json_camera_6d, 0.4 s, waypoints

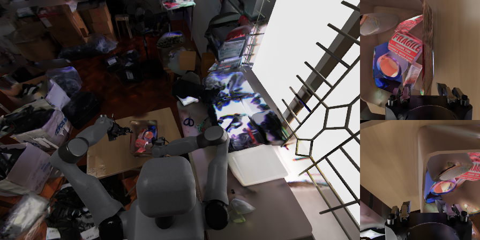R -166 134 1292, -16 -17 97, -99 0 -16, 51. L -392 104 1324, 26 26 93, -94 29 18, 49. Camera 1223, -2 -62 -78
{"right": {"position": [-0.166, 0.134, 1.292], "rotation": [-0.025, 0.985, 0.168, -0.987, 0.002, -0.160], "gripper": 0.051}, "left": {"position": [-0.392, 0.104, 1.324], "rotation": [0.225, 0.922, -0.317, -0.939, 0.291, 0.182], "gripper": 0.049}}

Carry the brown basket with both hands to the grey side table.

{"right": {"position": [-0.171, 0.135, 1.335], "rotation": [-0.021, 0.986, 0.167, -0.988, 0.005, -0.155], "gripper": 0.050}, "left": {"position": [-0.382, 0.117, 1.356], "rotation": [0.214, 0.923, -0.319, -0.943, 0.281, 0.179], "gripper": 0.050}}
